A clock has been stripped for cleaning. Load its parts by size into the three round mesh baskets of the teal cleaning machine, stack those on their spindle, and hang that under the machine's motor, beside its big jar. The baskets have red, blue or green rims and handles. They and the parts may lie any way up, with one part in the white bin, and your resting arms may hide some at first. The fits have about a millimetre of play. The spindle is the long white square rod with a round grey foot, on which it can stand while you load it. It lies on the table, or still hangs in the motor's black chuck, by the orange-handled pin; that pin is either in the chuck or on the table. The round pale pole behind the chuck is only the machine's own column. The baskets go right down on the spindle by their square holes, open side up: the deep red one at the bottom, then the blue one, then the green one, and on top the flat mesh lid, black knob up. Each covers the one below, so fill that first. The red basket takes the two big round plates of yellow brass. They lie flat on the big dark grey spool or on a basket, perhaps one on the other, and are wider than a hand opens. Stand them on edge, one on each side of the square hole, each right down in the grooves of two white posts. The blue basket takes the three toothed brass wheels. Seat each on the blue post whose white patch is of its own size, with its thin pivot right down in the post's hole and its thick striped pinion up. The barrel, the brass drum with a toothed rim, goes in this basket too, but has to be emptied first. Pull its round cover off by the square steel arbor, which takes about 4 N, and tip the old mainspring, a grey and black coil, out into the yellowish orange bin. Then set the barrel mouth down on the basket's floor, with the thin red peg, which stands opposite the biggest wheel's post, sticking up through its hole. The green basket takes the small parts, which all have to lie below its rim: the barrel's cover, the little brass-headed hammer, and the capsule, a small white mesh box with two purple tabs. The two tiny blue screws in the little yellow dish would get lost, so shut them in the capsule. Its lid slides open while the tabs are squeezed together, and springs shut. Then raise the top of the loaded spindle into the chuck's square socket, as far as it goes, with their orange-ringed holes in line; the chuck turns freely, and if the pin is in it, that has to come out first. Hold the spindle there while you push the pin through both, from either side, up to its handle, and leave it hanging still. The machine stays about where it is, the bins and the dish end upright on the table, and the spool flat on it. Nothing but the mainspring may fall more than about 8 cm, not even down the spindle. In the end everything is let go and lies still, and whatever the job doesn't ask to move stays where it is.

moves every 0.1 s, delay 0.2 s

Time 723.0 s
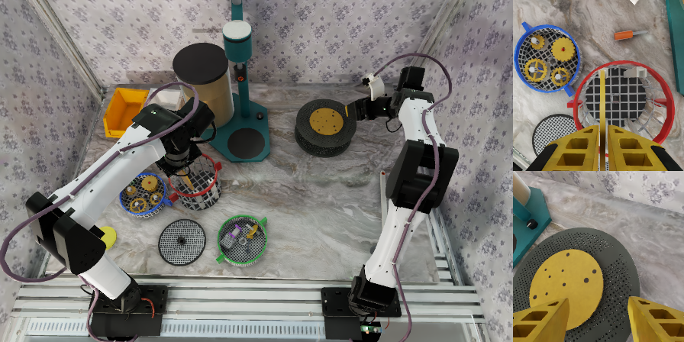C562 R569689410444563553579524556044 L443674349475593527578502563004

L500504499
L500504499
L500504499
L500504500
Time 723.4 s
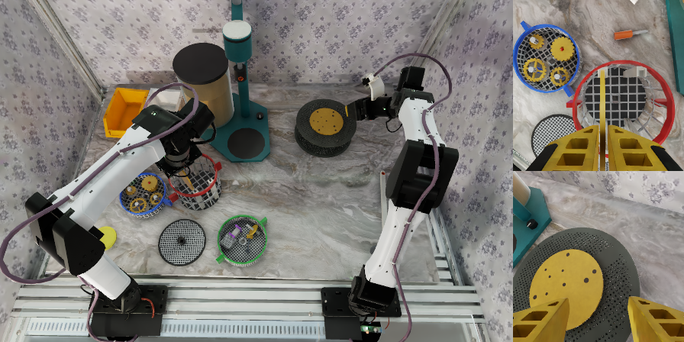C562 R569689410444563553579524556044 L443674349476593528578502563004

L500504500
L500504500
L500504499
L500504499
L500504499
L501504499
L501503499
L499502496495500502497
L497500493492499503497
L499495496494500502497
L501490499495500502497
L501491500497500501497
L500494501
L498496500500500501497
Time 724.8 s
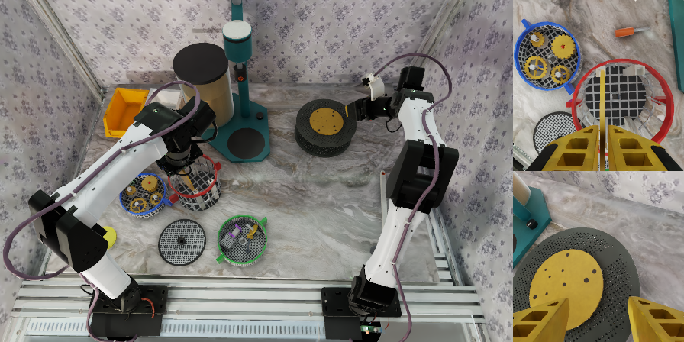C562 R569689410444563553579524556044 L444673349476594525578503563004

L497495500501500500497
L497495500
L497495500
L497494501
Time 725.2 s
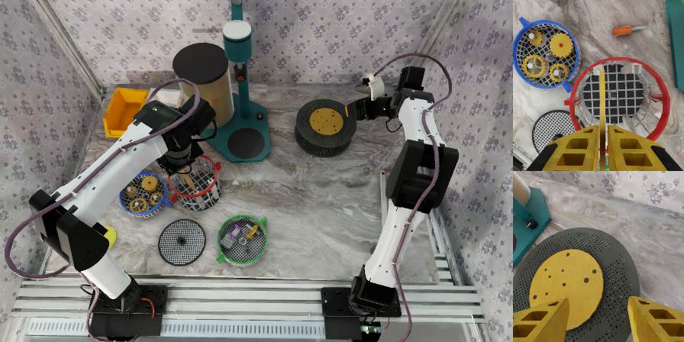C562 R569689410444563553579524556044 L445674349477594525578503562004

L497494501
L496494501
L496494501
L497494501
L497494501
L497494501
L497494501
L498495501
L498496501
L499497501
